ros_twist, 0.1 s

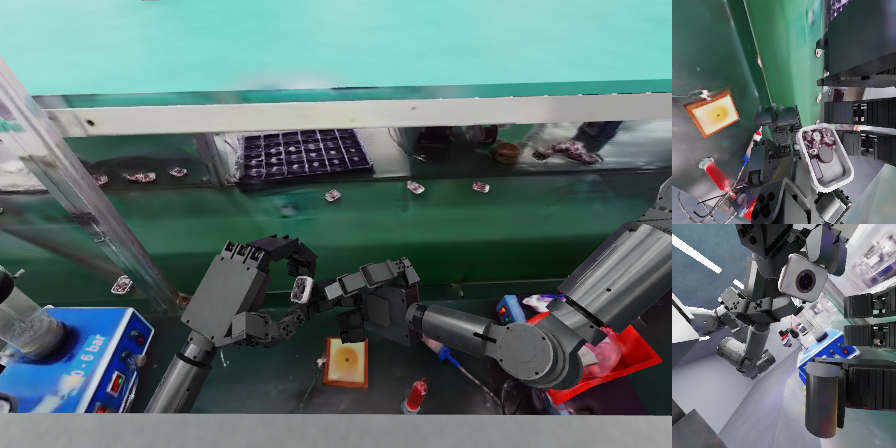R 310 25 279, -25 90 36, -17 -40 90, 72, tips -59 -51 145, -79 -134 144, -56 -154 142, -6 -90 64. L 317 62 301, 11 -69 -71, 98 -1 17, 33, tips -57 88 123, -64 135 124, -35 144 124, -11 105 32. Base. Camera 59 2 755, 66 1 -75, 0 -100 0

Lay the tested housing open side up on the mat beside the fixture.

right_twist: {linear: {x: -0.006, y: -0.008, z: 0.030}, angular: {x: 0.00, y: 0.00, z: 0.00}}
right_gripper: {position: 0.076}
right_thumb: {thumb_x: 0.000, thumb_y: 0.000, thumb_z: 0.000}
right_index: {index_x: 0.000, index_y: 0.000, index_z: 0.000}
right_middle: {middle_x: 0.000, middle_y: 0.000, middle_z: 0.000}
right_ring: {ring_x: 0.000, ring_y: 0.000, ring_z: 0.000}
left_twist: {linear: {x: 0.002, y: 0.030, z: 0.051}, angular: {x: 0.00, y: 0.00, z: 0.00}}
left_gripper: {position: 0.030}
left_thumb: {thumb_x: 0.000, thumb_y: 0.000, thumb_z: 0.000}
left_index: {index_x: 0.000, index_y: 0.000, index_z: 0.000}
left_middle: {middle_x: 0.000, middle_y: 0.000, middle_z: 0.000}
left_ring: {ring_x: 0.000, ring_y: 0.000, ring_z: 0.000}
cmd_vel: {linear: {x: 0.000, y: 0.000}, angular: {z: 0.00}}
